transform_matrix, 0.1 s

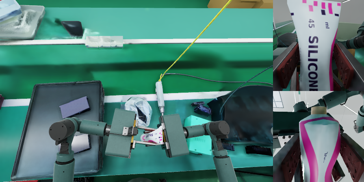R 444 9 236, -12 96 26, -99 -11 -6, 36. L 445 0 274, -19 -98 1, -98 19 7, 36. Camera 396 74 759, 42 -5 -91, -5 -100 4
right matrix: 0.031 -0.992 -0.118 0.444 0.267 -0.106 0.958 0.009 -0.963 -0.061 0.262 0.236; gripper: 0.036
left matrix: 0.067 -0.980 -0.187 0.445 -0.003 0.187 -0.982 0.000 0.998 0.067 0.009 0.274; gripper: 0.036

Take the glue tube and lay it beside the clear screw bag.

right matrix: 0.030 -0.992 -0.120 0.446 0.266 -0.108 0.958 0.007 -0.964 -0.061 0.261 0.236; gripper: 0.022
left gripper: 0.022
